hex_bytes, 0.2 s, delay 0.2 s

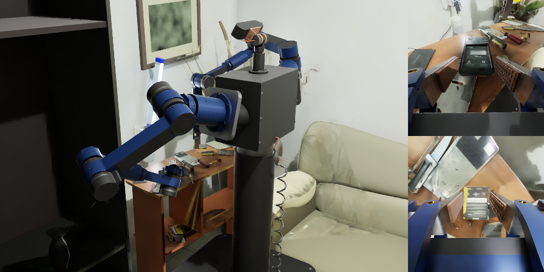R -32 781 2019, 0 100 0, 10 0 99, 45. L -133 801 1717, -7 46 88, 100 -3 9, 58. Camera 844, 0 34 94, 100 0 0

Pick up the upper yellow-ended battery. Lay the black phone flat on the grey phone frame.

8E35F87F87FF7FDB90FFF73D76C71675D7F5883C55
